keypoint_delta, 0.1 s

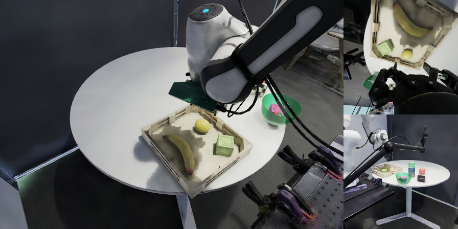R 116 463 493, 13 97 19, -83 0 55, 88. Camera 608, 1 71 71, 100 -1 0

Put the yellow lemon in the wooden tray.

done
